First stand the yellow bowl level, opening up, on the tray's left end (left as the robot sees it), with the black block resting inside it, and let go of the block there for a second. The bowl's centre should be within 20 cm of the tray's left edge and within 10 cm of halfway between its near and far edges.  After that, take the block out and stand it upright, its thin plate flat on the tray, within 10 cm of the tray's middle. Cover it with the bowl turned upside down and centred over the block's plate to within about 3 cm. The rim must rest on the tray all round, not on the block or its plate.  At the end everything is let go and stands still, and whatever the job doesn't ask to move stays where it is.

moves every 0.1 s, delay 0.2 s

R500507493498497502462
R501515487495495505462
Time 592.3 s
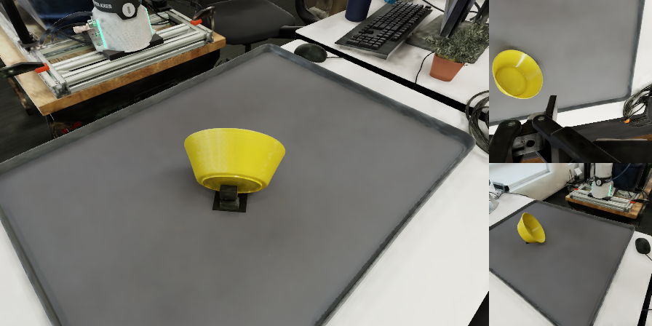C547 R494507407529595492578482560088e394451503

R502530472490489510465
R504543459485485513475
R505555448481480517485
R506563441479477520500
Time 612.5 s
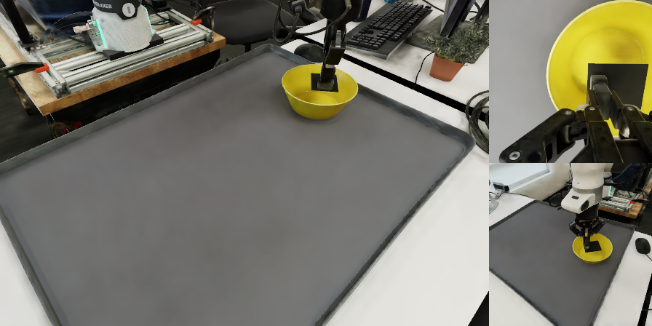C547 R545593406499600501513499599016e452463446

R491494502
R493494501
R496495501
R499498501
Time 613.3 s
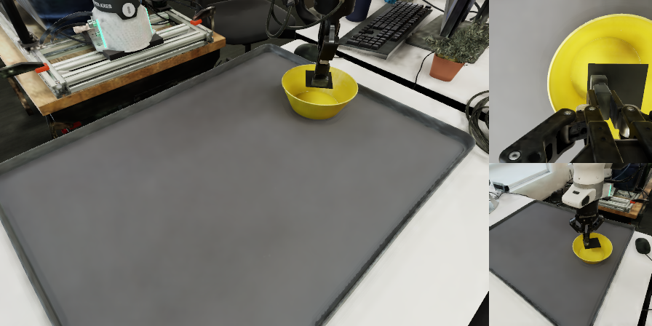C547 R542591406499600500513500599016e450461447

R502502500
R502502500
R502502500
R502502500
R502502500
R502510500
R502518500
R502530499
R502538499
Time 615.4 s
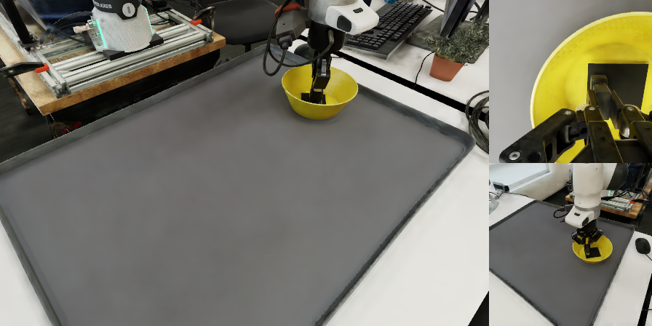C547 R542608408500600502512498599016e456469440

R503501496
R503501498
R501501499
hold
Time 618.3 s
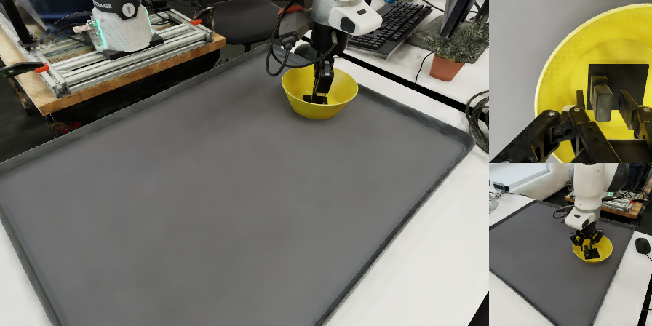C547 R543609406499600500513500599039e458469441

hold
hold
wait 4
R499501501500500500462
R499501501500500500462
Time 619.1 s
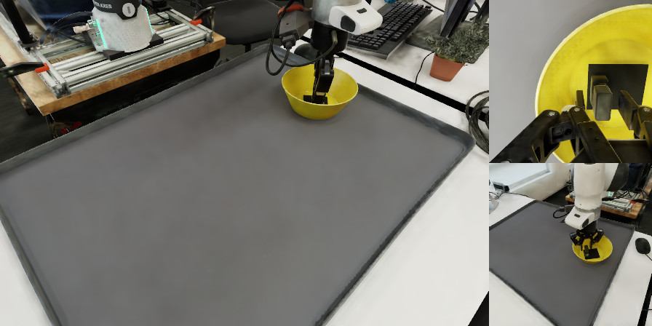C547 R543609406499600500513500599039e458469441

R499501501500500500465
R499501501500500500475
R500500501500500499485
R500500501500500499485
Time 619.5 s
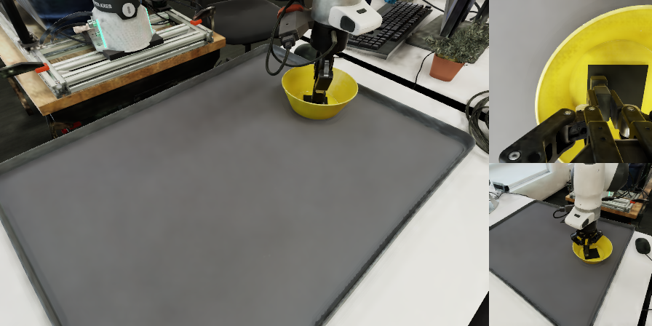C547 R543609406499600500513500599016e457469441

R500500501500500499485
R500500500
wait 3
R501490500
R502480499
R500459497
R497442495
R477438479
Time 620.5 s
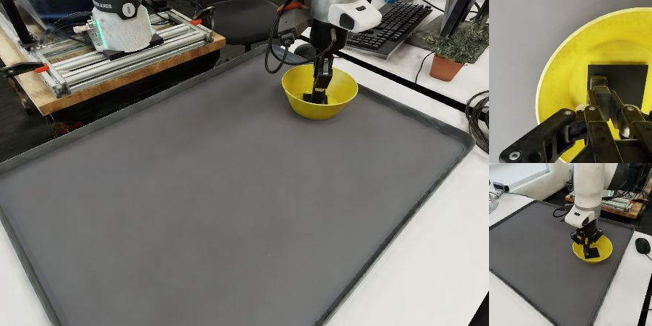C547 R543607406500600500513500599016e456468442

R460440464
R443457449501498502490
R434473441501498502490
R433490440502497502490
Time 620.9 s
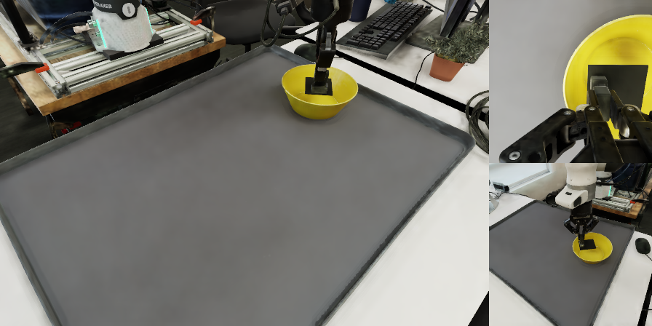C547 R536589397501600498515501599016e448461446

R434501440502497502490
R438512441503497501490
R442520441502497500490
R451534446502497500490
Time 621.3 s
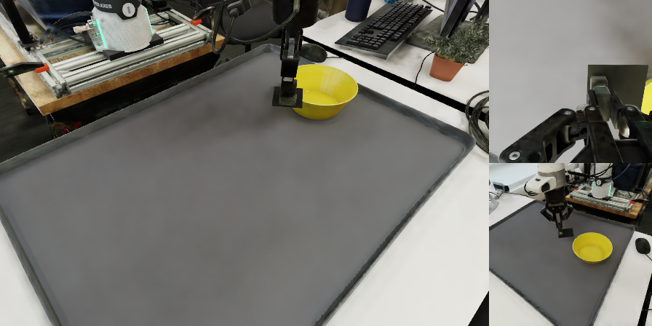C547 R518587379500600498515502599016e440458445

R461547450502497499490
R478554463501497498490
R492554472501497498490
R503543480500497499490
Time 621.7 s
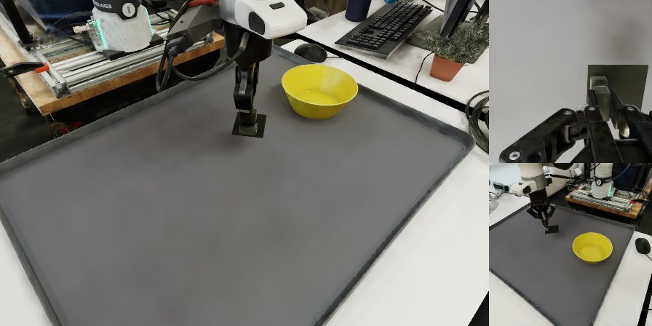C547 R499595365498600500515500599016e437460439

R508532484499496499490
R509523485499496500490
R508518486498497500490
R507513486498497500490
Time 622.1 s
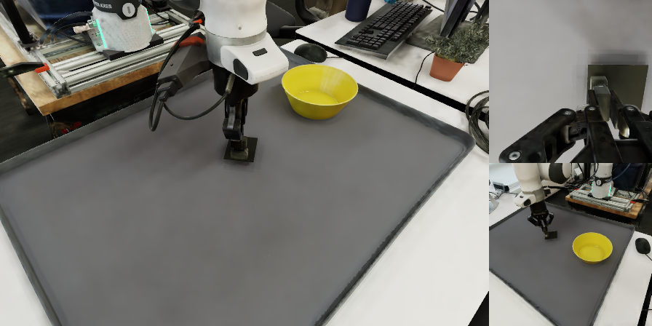C547 R497607363500600502515499599016e438465432

R507509486498497500490
R507507487498497500490
R507506487498497500490
R507506487499497500490
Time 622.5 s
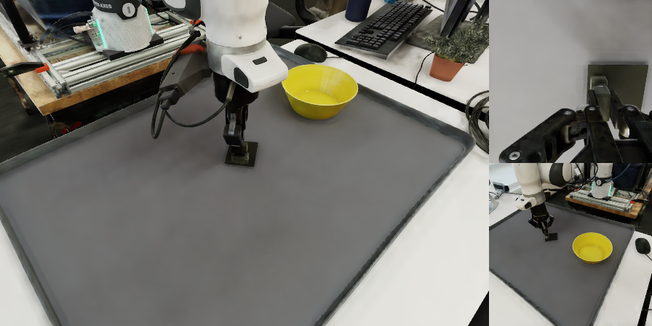C547 R497609362500600501515499599016e439467430

R507506487499497501490
R506506489
R504505493
R502503497
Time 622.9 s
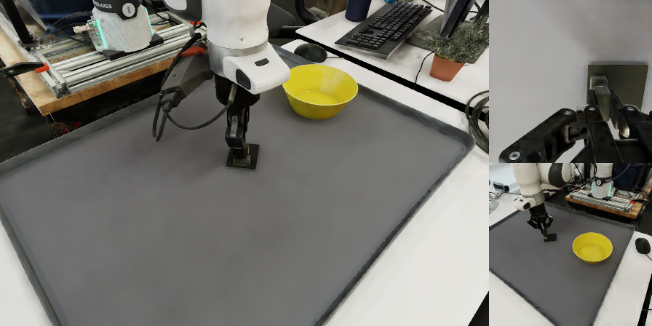C547 R498609360500600500514500599016e440468429

hold
hold
R499501501
R499501501
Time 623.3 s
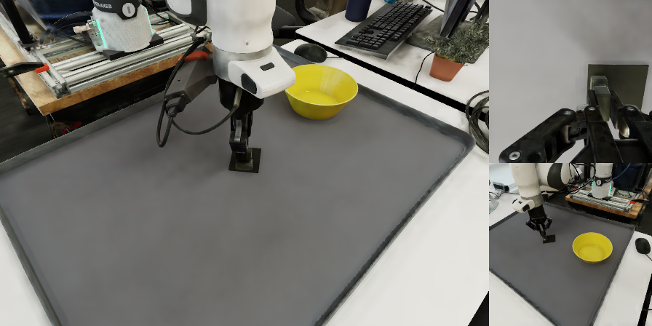C547 R499610359500600500512500599016e441469428

R499501501
R499501501
R499501501
R499501501
R499501501
R499501501
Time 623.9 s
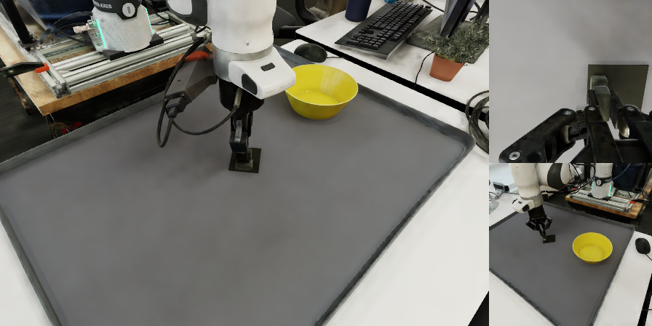C547 R499610359499600500512500599016e441469428

R499501501
R499501501500500500527
R499501501500500500527
R499501501500500500526
R500499500500500499517
